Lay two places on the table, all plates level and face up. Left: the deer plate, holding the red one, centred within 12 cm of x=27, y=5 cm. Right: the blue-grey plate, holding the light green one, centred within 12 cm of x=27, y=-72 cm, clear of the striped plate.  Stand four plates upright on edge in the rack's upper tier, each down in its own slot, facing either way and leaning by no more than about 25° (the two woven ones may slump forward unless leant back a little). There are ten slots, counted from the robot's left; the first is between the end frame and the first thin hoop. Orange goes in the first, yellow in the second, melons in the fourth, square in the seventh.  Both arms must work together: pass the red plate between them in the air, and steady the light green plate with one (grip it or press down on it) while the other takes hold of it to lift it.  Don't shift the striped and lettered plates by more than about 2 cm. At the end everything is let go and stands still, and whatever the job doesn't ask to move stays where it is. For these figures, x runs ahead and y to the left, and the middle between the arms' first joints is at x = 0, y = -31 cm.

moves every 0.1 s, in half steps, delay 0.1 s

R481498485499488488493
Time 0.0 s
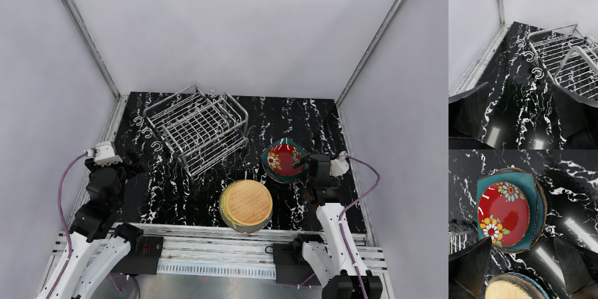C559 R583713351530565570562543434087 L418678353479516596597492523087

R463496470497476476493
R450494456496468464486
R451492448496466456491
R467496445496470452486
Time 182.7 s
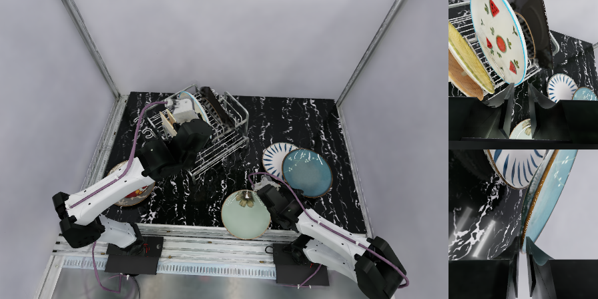C559 R578722338544556571534417544005 L486661368510537592595468502019

R598518411491558470496
R594534417488552469496
R589540426486544469496
R579534436486530467496
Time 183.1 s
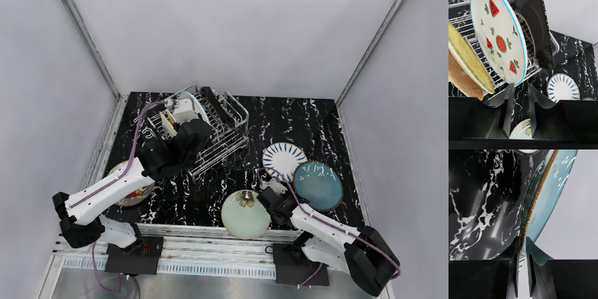C559 R584728330558559556546419537005 L486661368510537592595468502019

R570530447486520467496
R558526457488512469496
R554524463486508469496
R554518461484506469496
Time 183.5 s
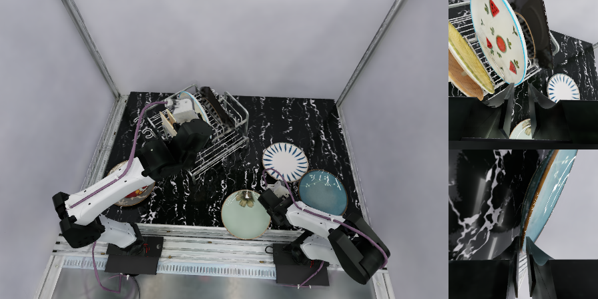C559 R588736326564559549550420533005 L486661368510537592595468502019

R552506463484504469496
R548506462483502471496
R544510458481502471496
R544514456479500473496
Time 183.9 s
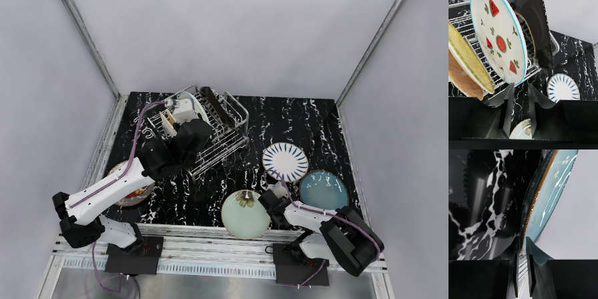C559 R589738327566557549549418529005 L486661368510537592595468502019

R542516456479502475496
R542518454479502477496
R538518454477502479496
R538516452477502481496
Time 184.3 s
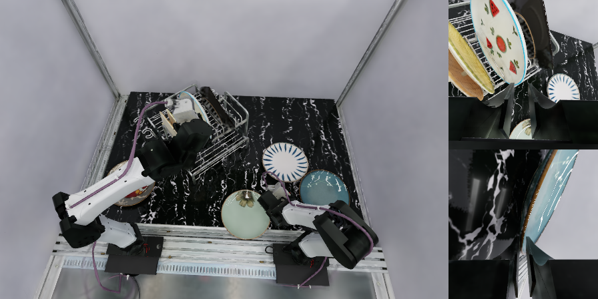C559 R590739327568554550545416529005 L486661368510537592595468502019

R536512450477502483496
R536512450477502483496
R536512450475502483496
R536512450475504483496
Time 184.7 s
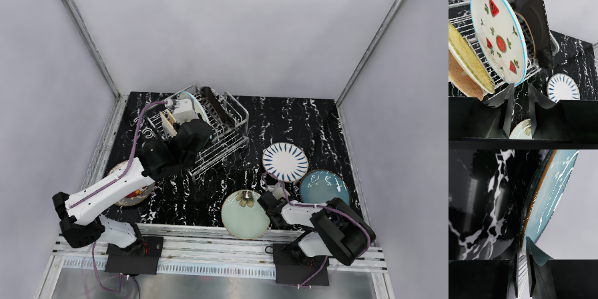C559 R590740327569552550544415529005 L486661368510537592595468502019

R532510452475502485496
R524504461479502489496
R519502469484502493496
R511502477488502497496
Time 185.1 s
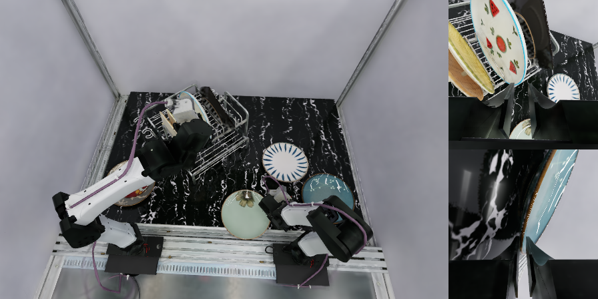C559 R593741324572551547540414533005 L486661368510537592595468502019

R505500488492502498496
R504500494
R502500494
hold
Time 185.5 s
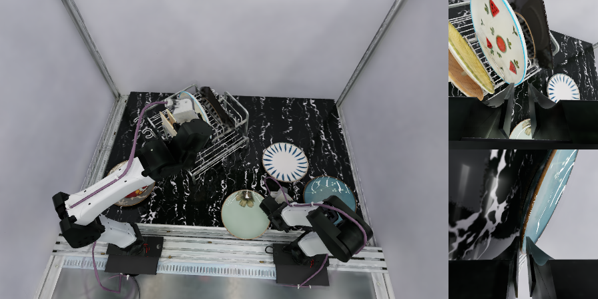C559 R594741322573552545539415535005 L486661368510537592595468502019

hold
hold
hold
hold
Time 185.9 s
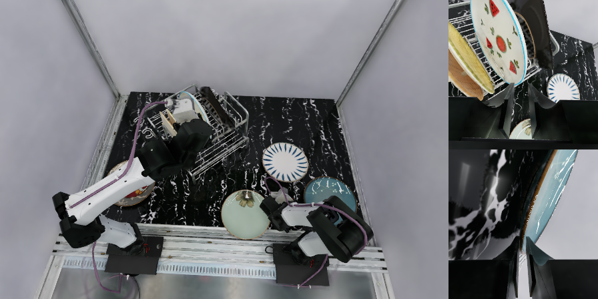C559 R594741322573552544539415536005 L486661368510537592595468502019

R498502502
R498504502
R498502502498498500514
R500500504500498500505
R500500504500498500512
R500498506
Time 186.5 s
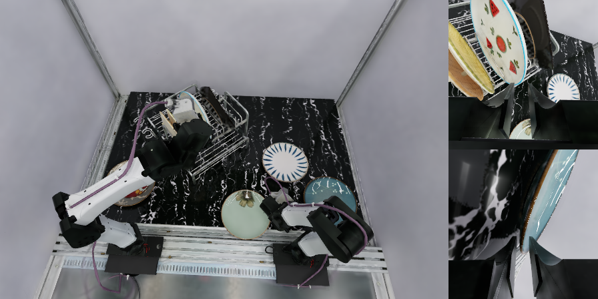C559 R594741321573552544539415536013 L486661368510537592595468502019

R498498506500498500506
R498500506
R484490497 L513518477494512508500
R469482489 L526536455491524514500
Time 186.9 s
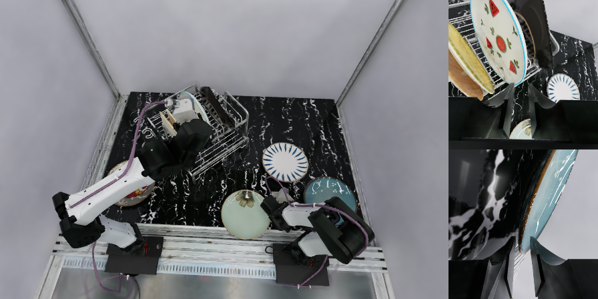C559 R595741321573553543539415536017 L486661367511537592595468502019

R469482489 L524536455491524514500
R463468488502500502500 L522554447487530523494
R463454480502502502500 L517562443485534527494
R469458481 L510550451487530525495
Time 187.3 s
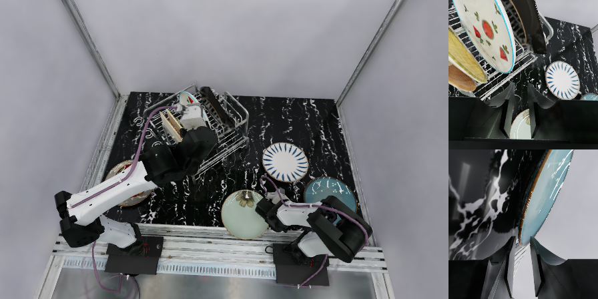C559 R590738320572553545538416538017 L492665362519541589596472492015

R459450488502496506500 L510550451487530525500
R459444488500496506500 L508548454487530523500
R450438494498490508500 L510554453487530523500
R434438499498484510500 L512562449487532525495
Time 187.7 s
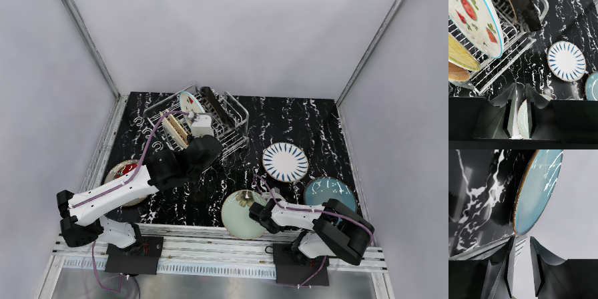C559 R583731320568555549539417539017 L496672355527547584596480480013

R434444495496480508500 L512562451487534525495
R430448495494476508500 L512562453487534525500
R423460490494472508500 L516566455487536525500
R417470484494468510500 L520572455487536527500
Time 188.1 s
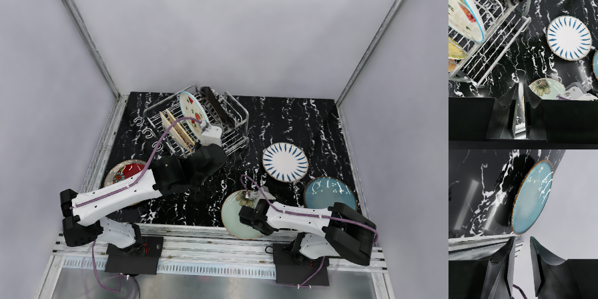C559 R571723321558559556538419544017 L499679349534555576594487467006

R425480482494470508500 L520570459487534525500
R425492472496470508500 L524574461487536525494
R422502464496470506500 L526580461485536527494
R428508463496470506500 L524576465487534525500
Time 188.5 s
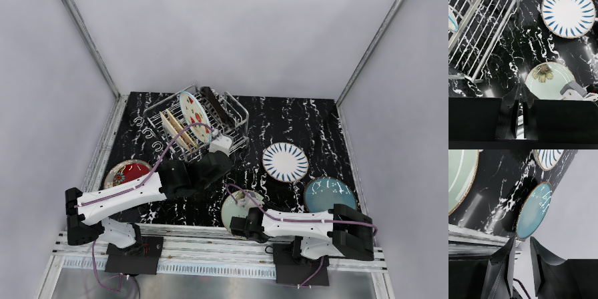C559 R559720318544562565533422553017 L502688343539563567589494454001

R428510457498470506500 L528576463487536525500
R428510451500470508500 L526578461487536523500
R428510451500470506500 L524572463489534521500
R427510445502468504500 L526576461487536521500
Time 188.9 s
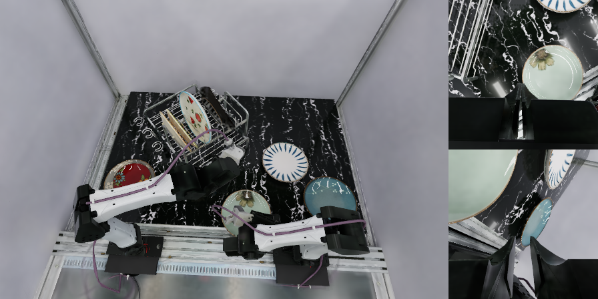C559 R548721312530564571523423559017 L507697338542571557581499442000

R429510441504468504500 L528578461487538523500
R435510445506470504500 L524572465487534521500
R439522443510470504500 L524578461487536521500
R443532445514470501500 L524580459487538521500
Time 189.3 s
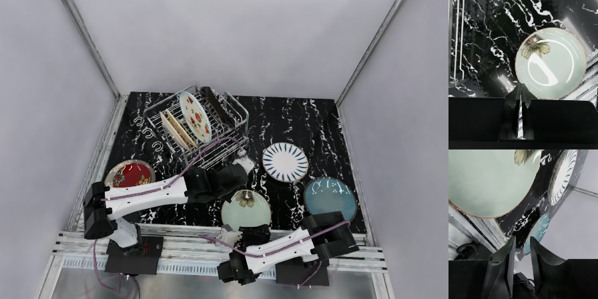C559 R538722304516562576512422561017 L511707333542578546572503430000

R447534448514472501500 L520572463487536519500
R448548452516472503500 L520574463487536521500
R448556456518472507500 L518574465487534519500
R448566456520470507500 L520572465487536519500
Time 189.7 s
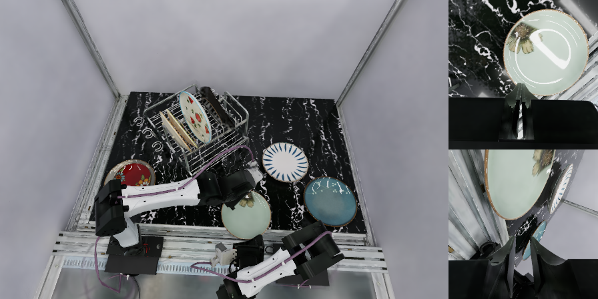C559 R533728296508558581499418558017 L515717328541584535560504420000

R456550468516478509500 L524576463487538519500
R463528482509486514500 L526574465487538519500
R472506491505494516500 L527564469487536515500
R476500495503494514500 L523536479490528506500
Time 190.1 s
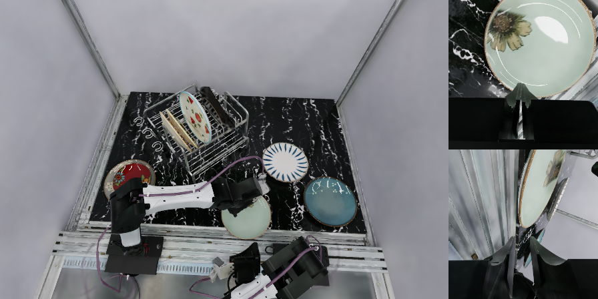C559 R530736291501552585492415552017 L517730324535590524547505412000

R478498497504494510500 L521522483492524504500
R480498499504494508500 L521516485494520502500
R484498499504496508500 L521520485494520504500
R490500498502496504500 L513526483492518506500
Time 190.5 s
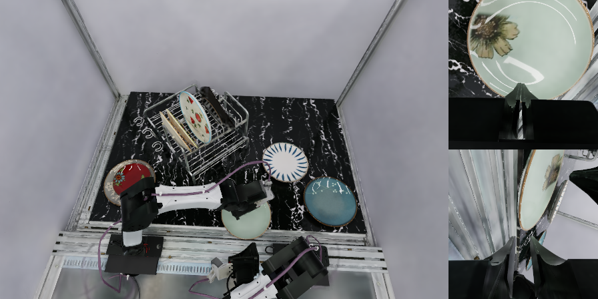C559 R528736291498552586495415552017 L520734322534592518539504408000

R496500498 L509524486492516506500
L509516488494516504500
L509514488494514502500
L507514488494514502500
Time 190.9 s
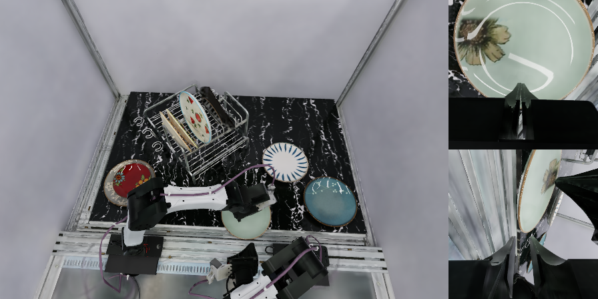C559 R527735291496551586496414551017 L521738321532594515534503406000

L507514488494514504500
L508510490494512502500
L506504490496510502500
L502500490496508500500
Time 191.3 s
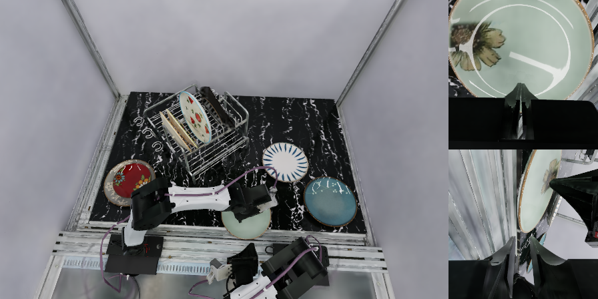C559 R527736291496551586496414551017 L522741320531594512530503405000

L502498492496506500500
L502498494496506500500
L502498494496504500500
L500500494
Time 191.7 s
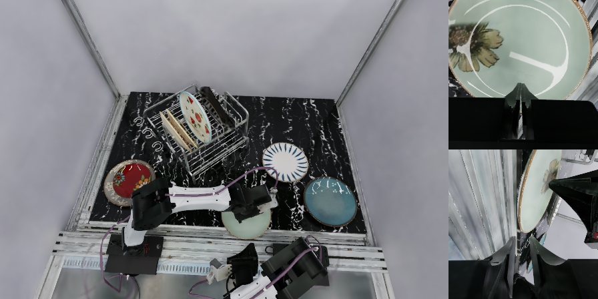C559 R527736291496551586496414551017 L522741319531594512529502404000

L498500496
L496502498
L496502498
L496502500
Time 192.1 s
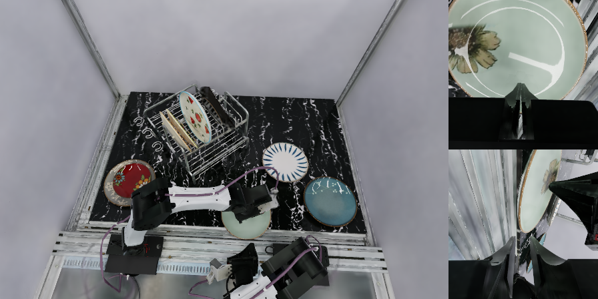C559 R527735291496551586495414551017 L523740319532594510528501404000

L496502500
hold
hold
hold
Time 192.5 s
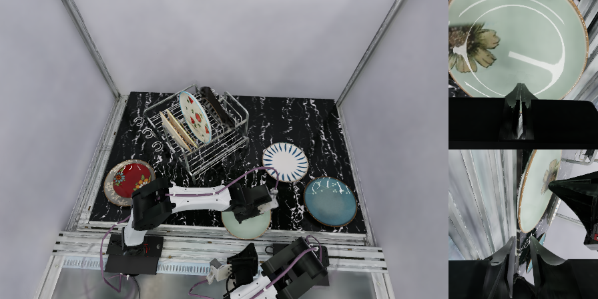C559 R527735291496551586495414551017 L522740319531595510528501404000

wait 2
R505510514 L504514506
R505518524 L508524508
R507522528 L510528510
R506522532 L515528511
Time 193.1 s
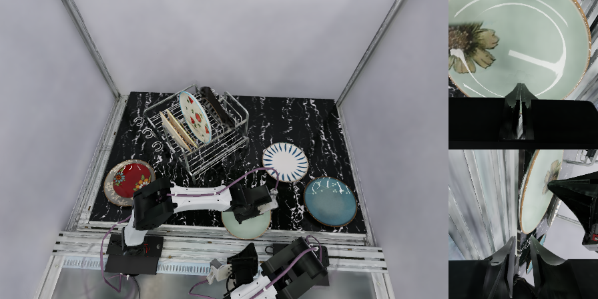C559 R527737292496551586494414551017 L522743319530595509528501404000

R501518528 L517522511
R497514526 L517518511502498494500
R497510522 L514516509502498494500
R495504518504498506500 L512516507
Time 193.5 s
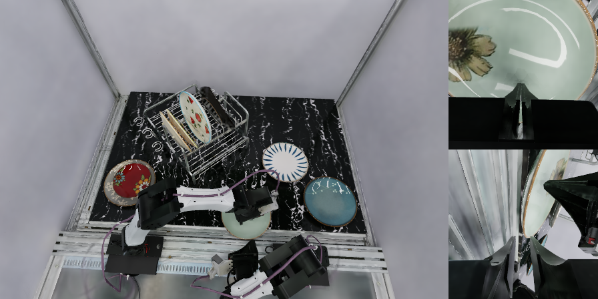C559 R529739295498552585494415552017 L523746319529595509527501404000

R495502514504498506500 L508518508
R497500512504498506500 L506522508
R499498512 L502520506
R501498512 L498518504
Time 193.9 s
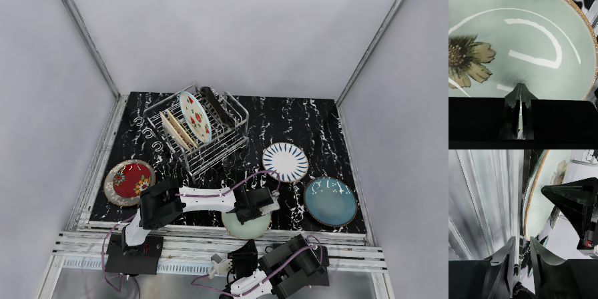C559 R528740295497552585494415552017 L525748319531595510527501404000

R501498512 L496516504
R500498510 L496516504
R498498506 L496516504
R496498504 L496516504
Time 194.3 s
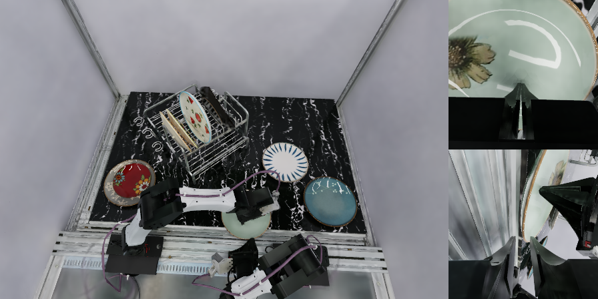C559 R528740296497551586494414551017 L525748319531595510527501404000

L496516504
L496516504
L496516504
L496516504
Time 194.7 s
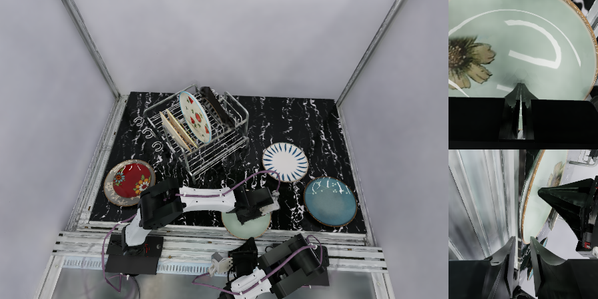C559 R528740297496550586495414550017 L525748319531595510527501404000

L496516504
L496516504
L496516504
L496516504
L496516504
L496516504
L496516504
R502504506 L496516504
R503508514 L496516504
R501510520 L496516504
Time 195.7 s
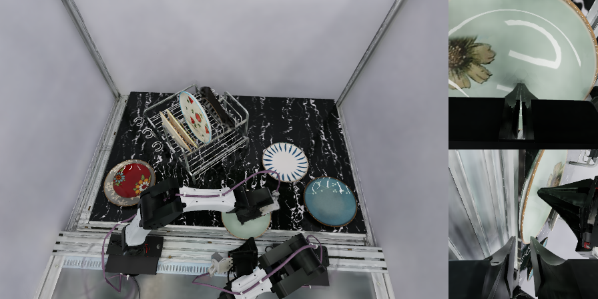C559 R528740297496551586495414550017 L525748319531595510527501404000

R495512522 L496516504
R491508514 L496516504
R489508513 L496516504
R491508512 L496516504
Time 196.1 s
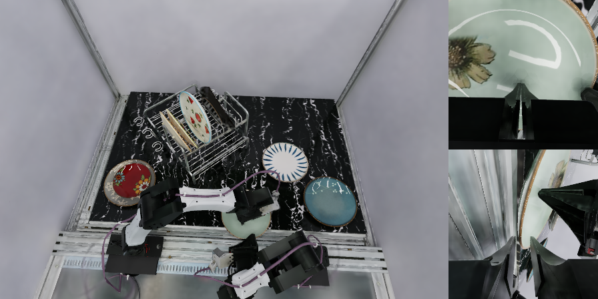C559 R529741300498551586495414551017 L525748319531595510527501404000

R491506514 L496516504
R493506516 L496516504
R491508514 L496516504
R491508514 L496516504
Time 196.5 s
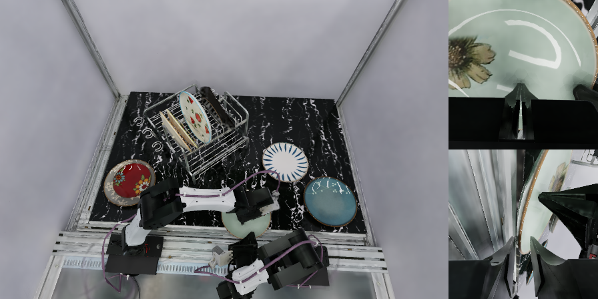C559 R529742302497551586495414551017 L525748319531595510527501404000

R490506510500498502483 L496516504
R490502506500498502483 L496516504
R490500502500498502490 L496516504
R488496503502498504493 L496516502
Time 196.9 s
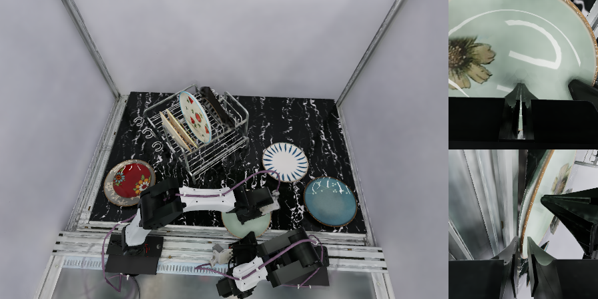C559 R529744304498552585494415552008 L525748320531595510527501404000

R488496503502498504493 L496516502
R488496503502498504493 L496516502
R488496503 L496516502
R488496503 L496516502
R490498500 L496516502
R490498500 L494516500
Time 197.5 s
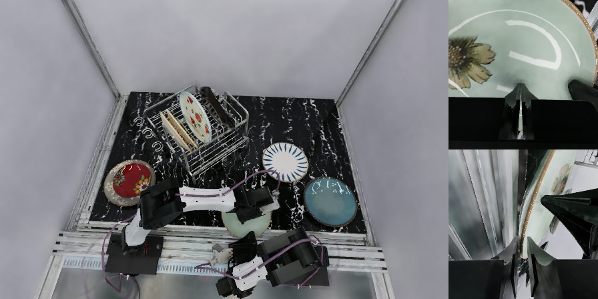C559 R529744304498552585494415552008 L525748320531594510528501404000

R490496500 L494516500
R490498500 L494516500
R490498500 L494516500
R492496500 L494516500
R492496500 L496516500
R492496500 L494516500
R492496500 L494516500
R492496500 L494516500
R494496500 L494516500
R494496500 L494516500
R494496500 L494516500
R494496500 L496516500
R494496500 L494516500
R494496500 L494516500
R494496500 L494486500
R494498500 L492456498
L492456498
R506502500 L482432497
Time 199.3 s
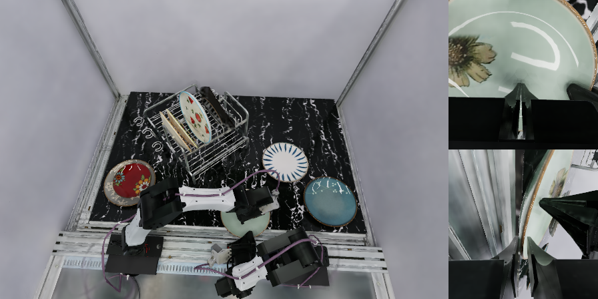C559 R527743304495551586496414550008 L524747320530595510528501404000

R516506499498504494493 L470410493
R522506499498504490493 L470408495
R524486501502504490493 L452390494502500494500
R524464501506504490493 L432386491
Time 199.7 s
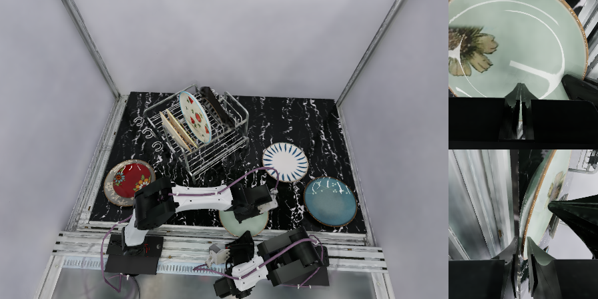C559 R525743304493550587498413550008 L521741319529595510528501404000

R539440510505508488493 L401386489
R551420520507508482493 L381390486
R582408540503512472493 L371396486
R611404557500514462493 L371404484
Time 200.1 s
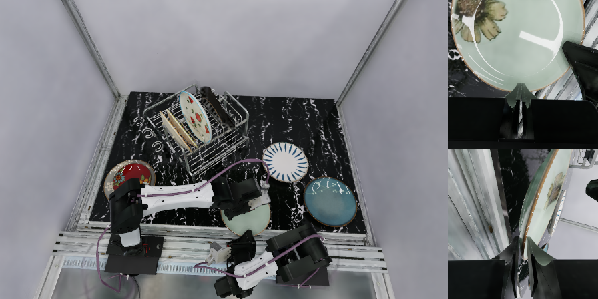C559 R526736304493550587504413550008 L511725318534594511528502404000

R625416564498518456493 L401436485496502506500
R633432560496518448493 L431466487496502508500
R622446548493516446494 L457490490496502510500
R600466531492510450494 L470504493496502510500
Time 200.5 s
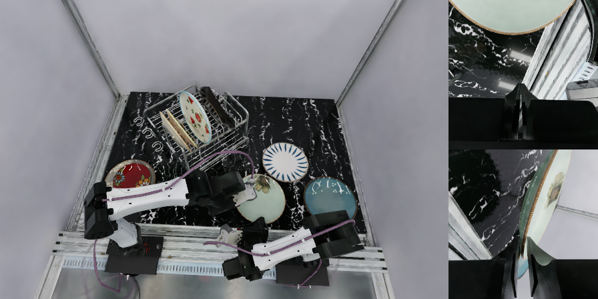C559 R538723313503551586508414550008 L501714317535593512528502404000

R599472527492516454494 L476502495496500508500
R603476527492522456493 L478500495496500506500
R597482523492524460493 L482500497
R597490517494532466493 L486498499
